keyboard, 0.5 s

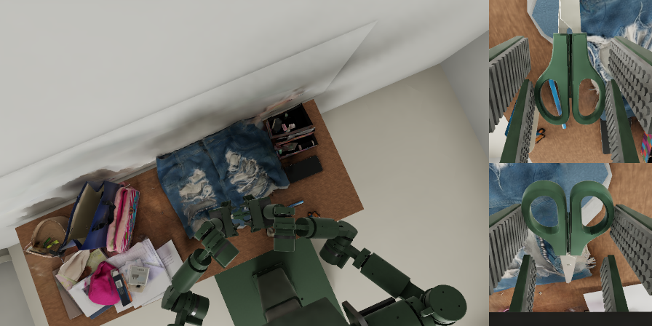R 8 1291 -59, -31 95 -7, 23 1 -97, 58. L -32 1282 -69, 21 98 6, -23 -1 97, 53. Camera 1458, 0 100 10, 100 0 0

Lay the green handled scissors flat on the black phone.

R> x6 L> a3 r15 s1 z3
